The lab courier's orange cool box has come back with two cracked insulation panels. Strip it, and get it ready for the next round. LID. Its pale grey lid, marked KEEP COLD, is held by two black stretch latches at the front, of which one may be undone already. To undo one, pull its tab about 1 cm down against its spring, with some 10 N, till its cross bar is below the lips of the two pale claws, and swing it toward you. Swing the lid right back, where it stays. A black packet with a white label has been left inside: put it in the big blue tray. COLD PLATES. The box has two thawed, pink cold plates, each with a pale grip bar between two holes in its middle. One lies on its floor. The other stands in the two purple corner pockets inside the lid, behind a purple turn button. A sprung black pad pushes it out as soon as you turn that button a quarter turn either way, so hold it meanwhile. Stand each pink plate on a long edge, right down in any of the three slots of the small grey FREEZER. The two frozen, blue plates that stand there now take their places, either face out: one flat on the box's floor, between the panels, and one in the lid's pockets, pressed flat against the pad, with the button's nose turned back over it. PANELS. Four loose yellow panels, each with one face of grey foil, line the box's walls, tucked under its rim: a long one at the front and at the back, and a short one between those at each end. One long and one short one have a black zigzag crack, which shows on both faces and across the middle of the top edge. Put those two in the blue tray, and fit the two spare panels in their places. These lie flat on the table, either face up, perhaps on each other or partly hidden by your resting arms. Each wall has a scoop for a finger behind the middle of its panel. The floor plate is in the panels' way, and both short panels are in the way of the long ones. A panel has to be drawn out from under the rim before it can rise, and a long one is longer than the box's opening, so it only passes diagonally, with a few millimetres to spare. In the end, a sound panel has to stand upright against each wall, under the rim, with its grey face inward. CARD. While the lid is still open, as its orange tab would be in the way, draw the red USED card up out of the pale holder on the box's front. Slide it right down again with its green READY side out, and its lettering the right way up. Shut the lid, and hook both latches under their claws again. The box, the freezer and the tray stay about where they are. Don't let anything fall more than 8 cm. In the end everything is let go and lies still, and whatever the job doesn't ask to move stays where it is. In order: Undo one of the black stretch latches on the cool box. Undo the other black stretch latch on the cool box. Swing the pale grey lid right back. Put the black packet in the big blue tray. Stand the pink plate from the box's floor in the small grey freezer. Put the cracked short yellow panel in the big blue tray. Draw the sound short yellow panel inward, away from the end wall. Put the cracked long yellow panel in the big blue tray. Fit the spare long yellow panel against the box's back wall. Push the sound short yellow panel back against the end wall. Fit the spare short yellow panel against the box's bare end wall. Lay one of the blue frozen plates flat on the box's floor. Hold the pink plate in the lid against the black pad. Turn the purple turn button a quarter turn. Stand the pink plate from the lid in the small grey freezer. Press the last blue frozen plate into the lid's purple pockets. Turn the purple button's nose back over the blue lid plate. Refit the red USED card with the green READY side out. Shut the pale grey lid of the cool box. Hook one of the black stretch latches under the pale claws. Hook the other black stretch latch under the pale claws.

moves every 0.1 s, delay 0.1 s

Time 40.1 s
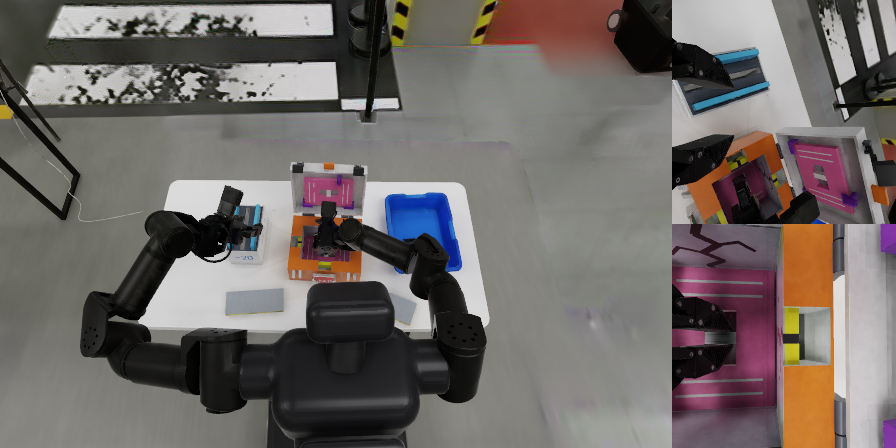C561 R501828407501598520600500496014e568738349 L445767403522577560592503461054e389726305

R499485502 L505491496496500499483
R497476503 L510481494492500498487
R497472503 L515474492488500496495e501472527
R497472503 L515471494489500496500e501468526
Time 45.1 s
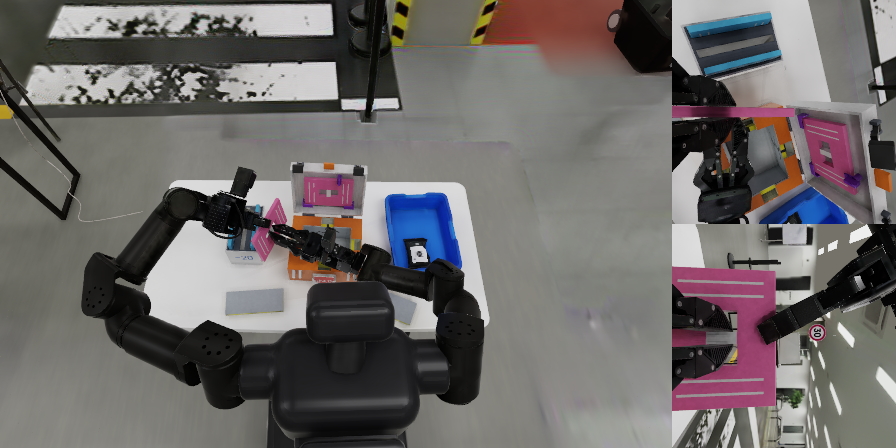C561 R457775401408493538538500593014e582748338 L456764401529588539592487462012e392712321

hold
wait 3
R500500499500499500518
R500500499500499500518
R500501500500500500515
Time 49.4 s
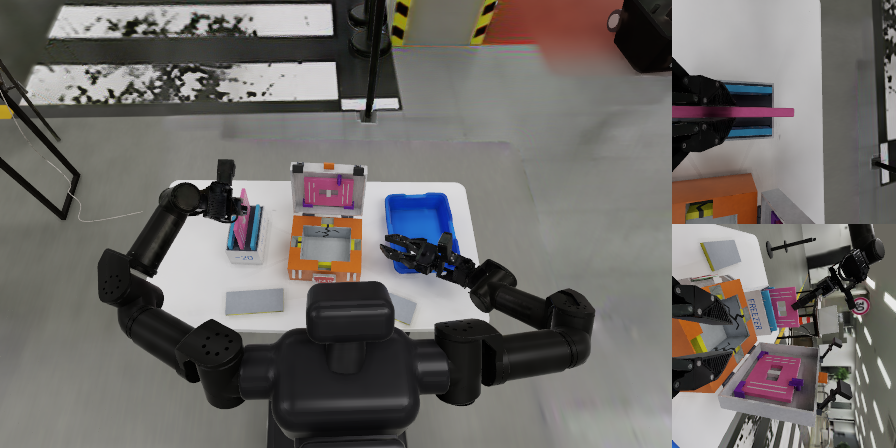C561 R546777393414520547549506587031e637716306 L431781420501590543600500497012e396716326

L499518495503500500490
L499523495
L499527495501500500490
L499532496
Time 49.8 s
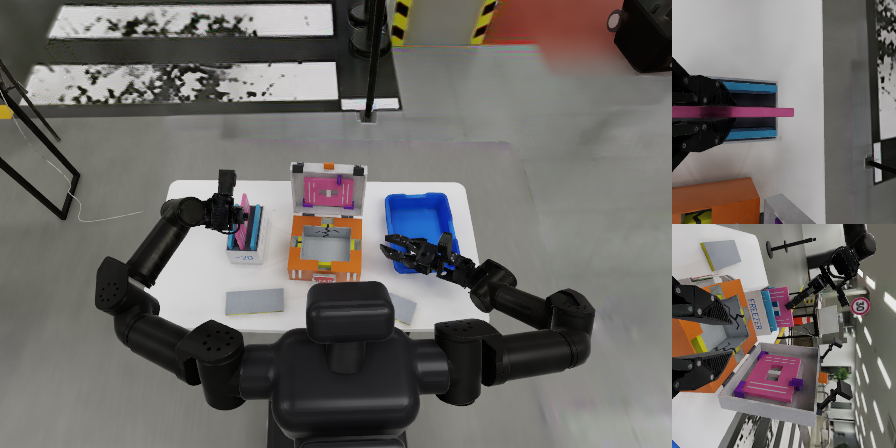C561 R546777393414520547549506587031e637716306 L431790419501588547600500497012e395719322

L499536496
L500531497
L500525498
L499518500
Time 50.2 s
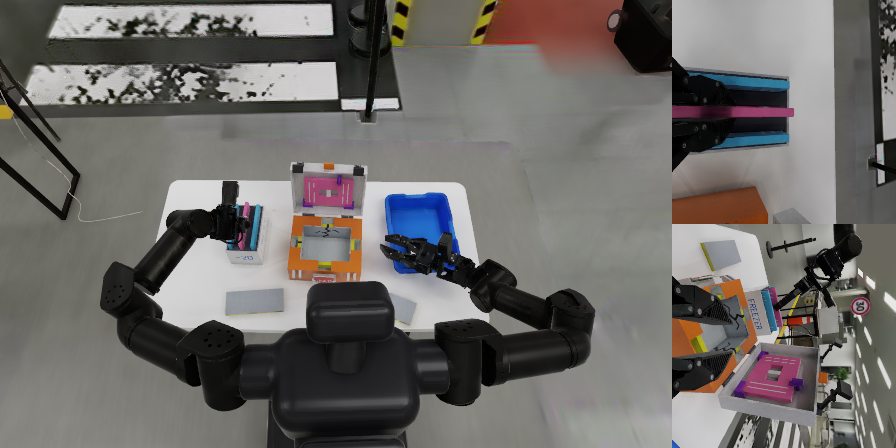C561 R546777393414520547549506587031e637716306 L431801419501588547600500497012e395723321

L499515500
L499508500e503508499
L499506499e502507499
L500506498
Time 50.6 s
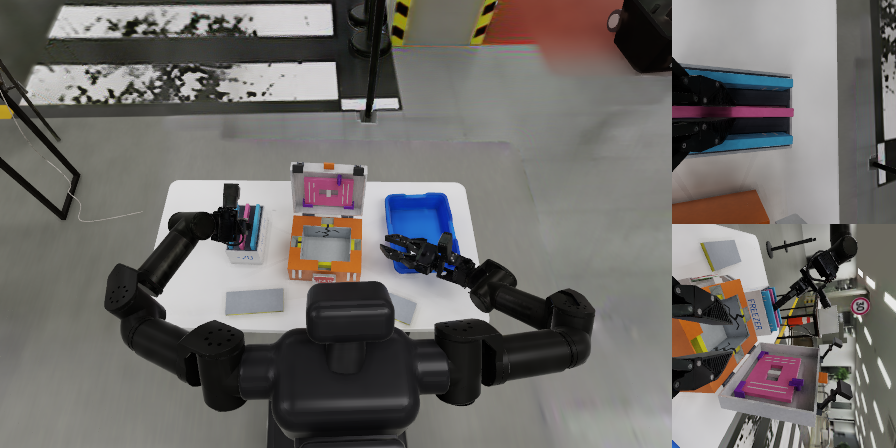C561 R546777393414520547549506587031e637716306 L431803419502588547600500496012e396725321

L499506498
L499506498
L499506498
L499506498
L499506498
L499506498
L499506498
L499506498
L499506498
L499506498
L499506498500499500516
L499506498500499500516
L500505497499500500513
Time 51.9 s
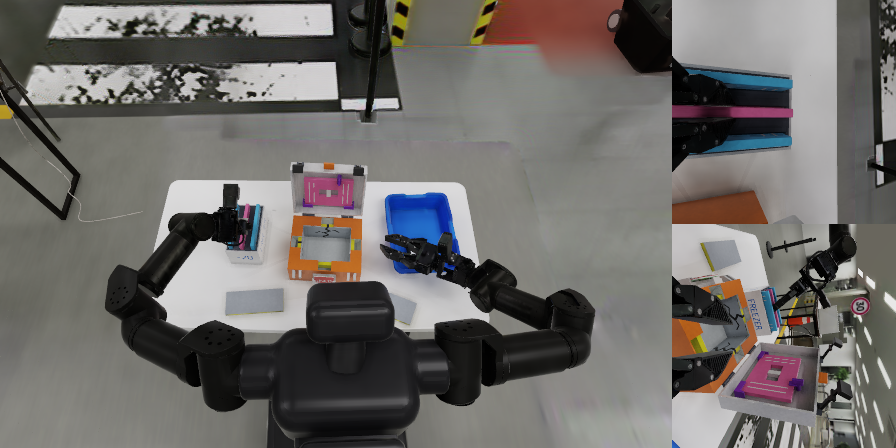C561 R546777393414520547549506587031e637716306 L431804420501588548600500497018e396726320

L500504497499500501505
L500503497
L501503498
L501503498
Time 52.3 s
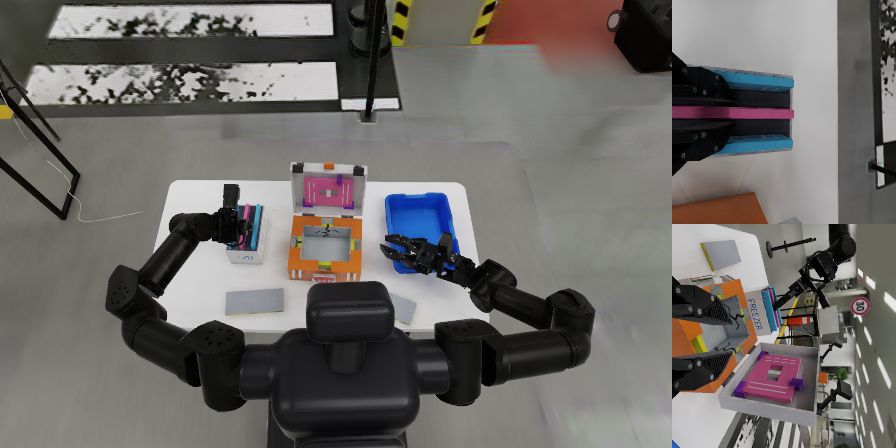C561 R546777393414520547549506587031e637716306 L431804420501588548600501498025e396726321

L501503498
L501503498
L501488498
L501473498
L508461501500501499500
L512457502
L533473498499500500500
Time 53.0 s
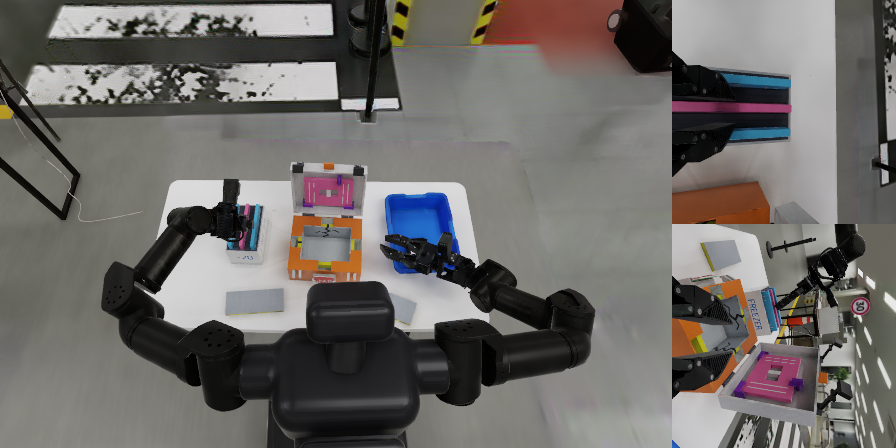C561 R546777393414520547549506587031e637716306 L433795417501589545600500497027e396723322

L550489494497500500500
L565500489496501499500
L565501489496501500500e528521520
L565502488495501499500e531520521
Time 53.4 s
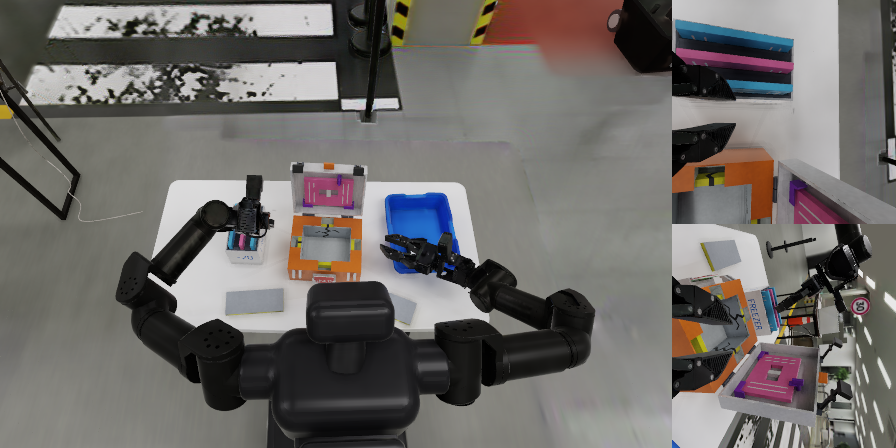C561 R546777393414520547549506587031e637716306 L453791414500591540600501497027e403727328

L565502488495500498500
L547513492497500500500
L533523495
L512525498499499500500
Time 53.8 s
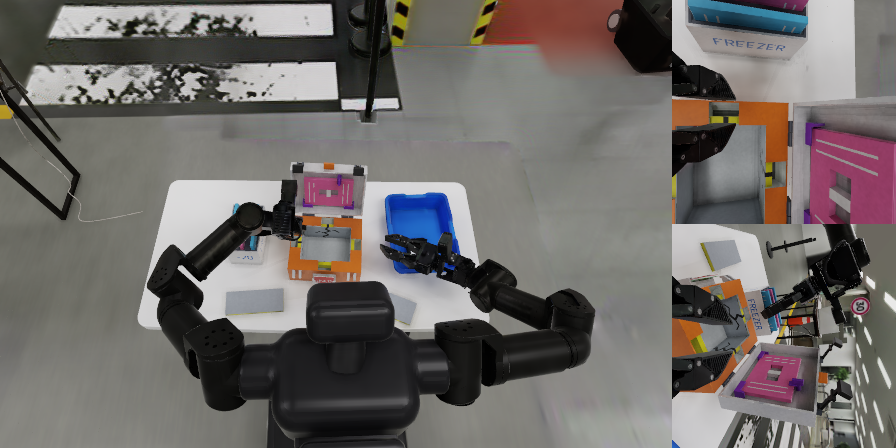C561 R546777393414520547549506587031e637716306 L476795409501594535600500496027e414733335

L504521499e502500502
L498510502e498495502
L496501502
L498497503
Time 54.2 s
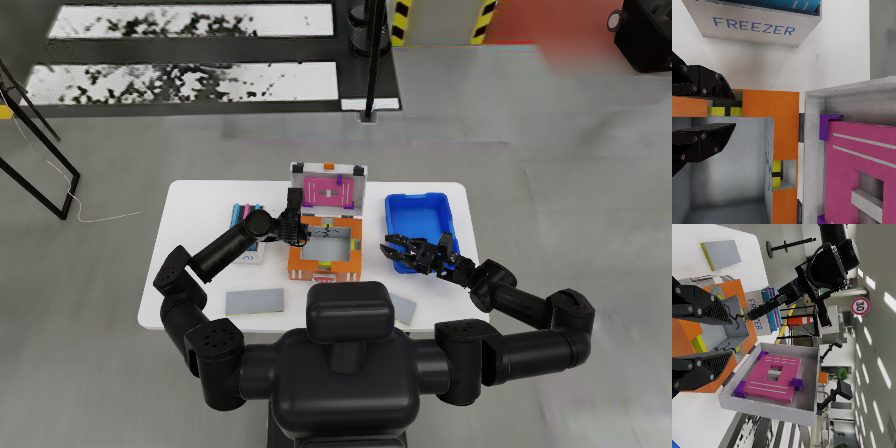C561 R546777393414520547549506587031e637716306 L479803408502594534600500496027e416735335

L498497502
L499497502
L499498502
L499498502
L499498502
L499499501
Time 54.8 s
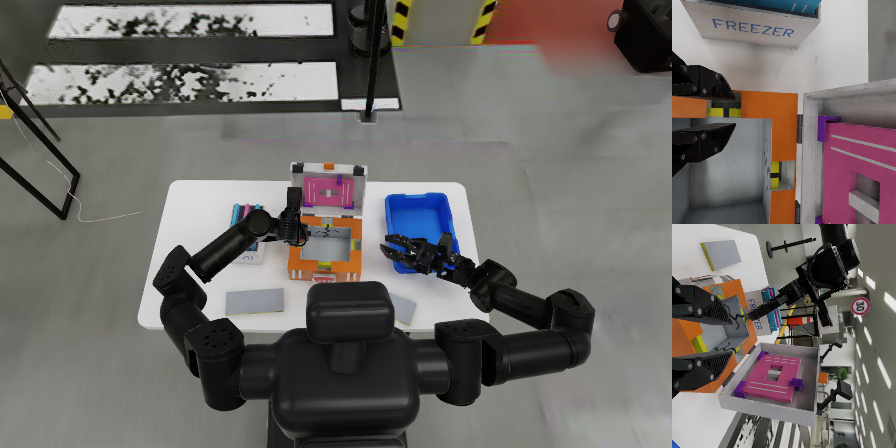C561 R546777393414520547549506587031e637716306 L478802408501594534600500496027e416735335

hold
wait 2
L500506500
L501512500500501500500
L502519498
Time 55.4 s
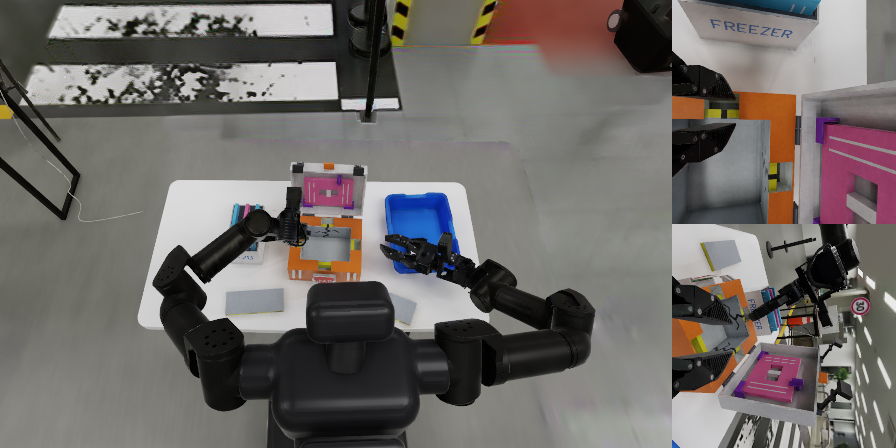C561 R546777393414520547549506587031e637716306 L478804409501594535600500497027e416735335

L503522496
L503522496
L504520498
L503512499499501500474
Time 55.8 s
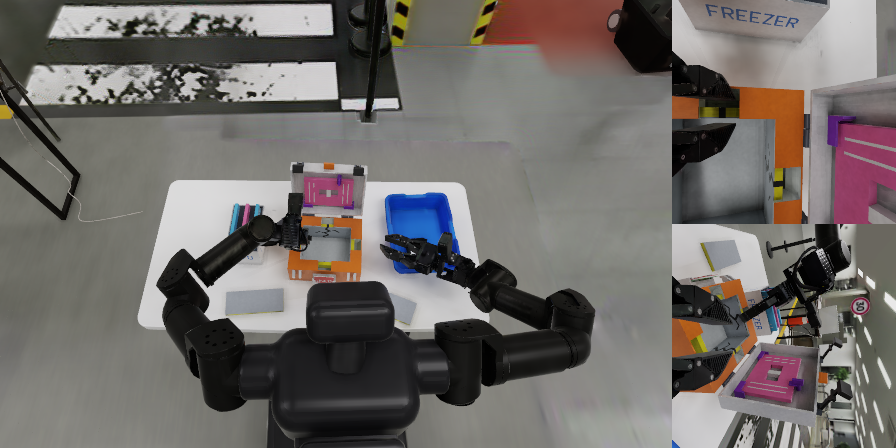C561 R546777393414520547549506587031e637716306 L480811409502594535600499496027e417737334

L500506498499501501474
L500501499500500501483
L501501499500500500488
L501501499499500500488
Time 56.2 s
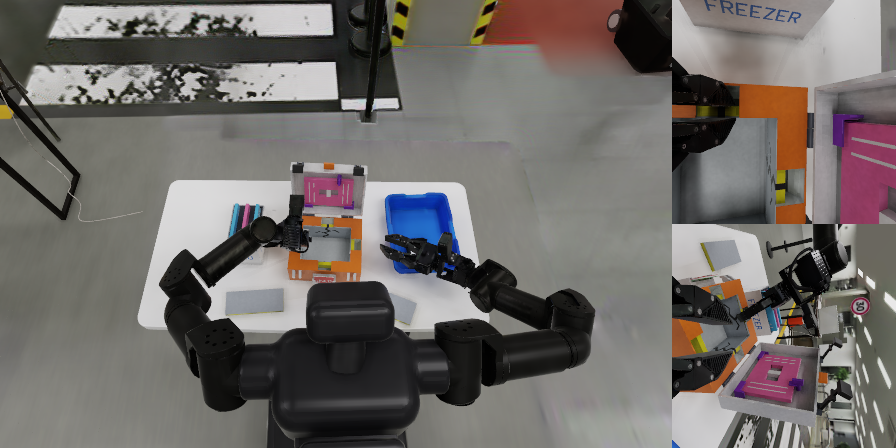C561 R546777393414520547549506587031e637716306 L479813409501594535600500496013e418738334

L501501499499501500488
hold
hold
L504501499500502500490
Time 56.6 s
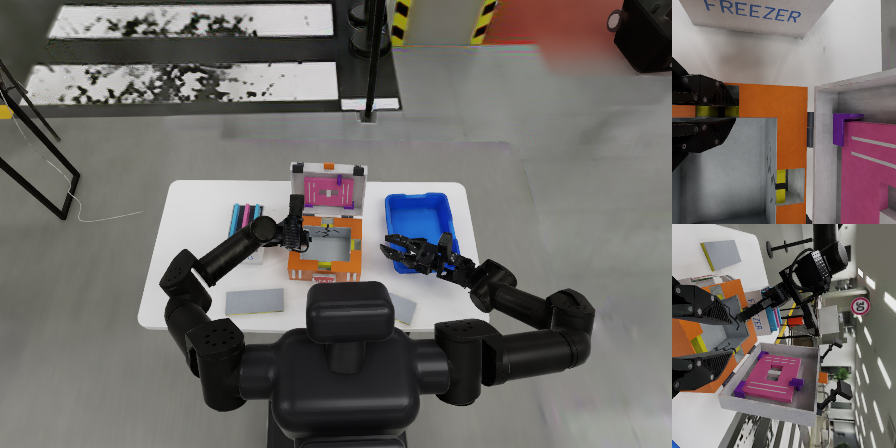C561 R546777393414520547549506587031e637716306 L479813409501594534600500495013e418738335

L508501498500503500490
L512500498500504500490
L514500498500506500490
L514500499500506500490
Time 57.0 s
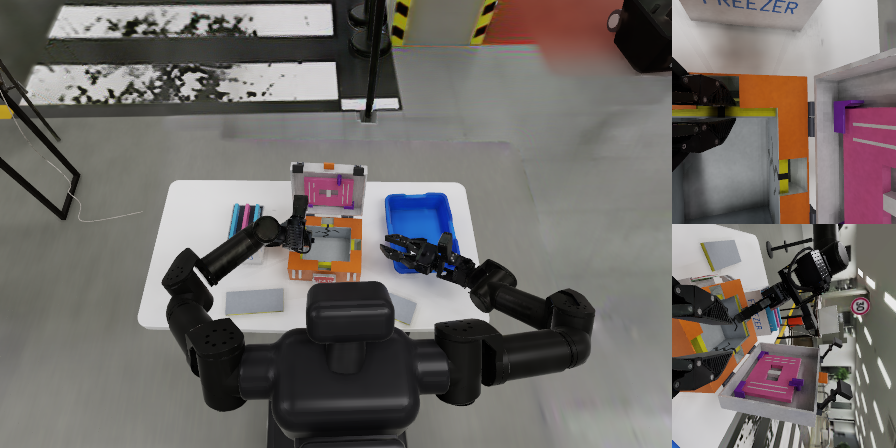C561 R546777393414520547549506587031e637716306 L482813408503594534600501491013e420738336

L513500500499506500490
L512500499499509499490
L511500499500511500490
L508500500500513501490
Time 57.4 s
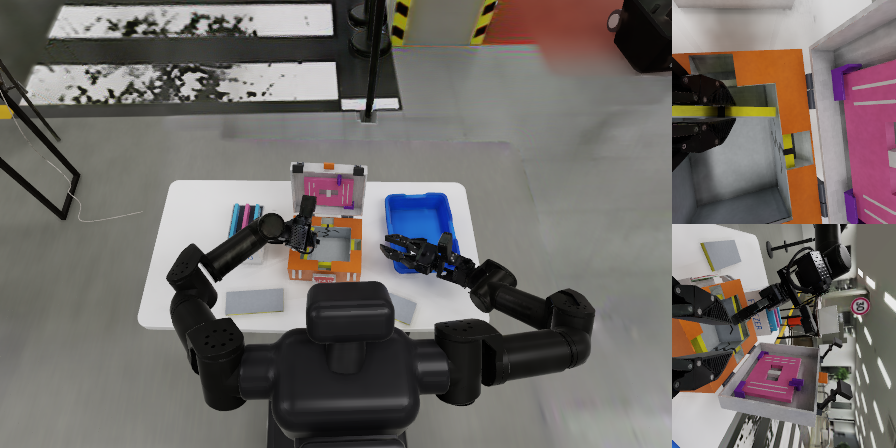C561 R546777393414520547549506587031e637716306 L488813408507594533598500479013e422736338

L508500500500515500490
L507500500500516500490
L506500501500516501490
L504493501500512501490
